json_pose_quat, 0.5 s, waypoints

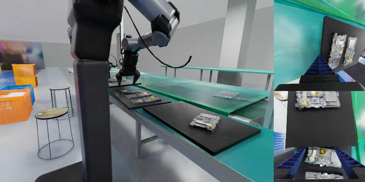R 207 113 60, 2 46 -89, 100 -2 1, 102. L 214 467 60, 20 -39 -90, 8 -91 41, 0. Camera -213 -724 232, 50 83 -23, 86 -52 0
{"right": {"position": [0.207, 0.113, 0.060], "rotation": [0.163, -0.695, -0.679, -0.172], "gripper": 0.102}, "left": {"position": [0.214, 0.467, 0.060], "rotation": [0.207, 0.972, 0.062, 0.088], "gripper": 0.000}}

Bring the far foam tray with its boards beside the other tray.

{"right": {"position": [0.199, 0.048, 0.067], "rotation": [0.162, -0.701, -0.673, -0.169], "gripper": 0.103}, "left": {"position": [0.217, 0.382, 0.061], "rotation": [0.218, 0.972, 0.042, 0.074]}}
